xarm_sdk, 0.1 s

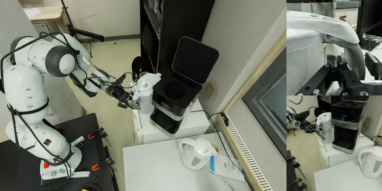R 457 117 185, 53 -84 -7, -85 -53 0, 38. Camera 325 -369 943, 21 57 -80, 94 -35 0
arm.set_servo_cartesian([457.0, 116.9, 184.9, 178.8, -85.9, -56.6])
arm.set_gripper_position(367)

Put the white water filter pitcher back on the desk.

arm.set_servo_cartesian([456.6, 118.6, 183.0, 176.2, -85.9, -54.0])
arm.set_gripper_position(369)
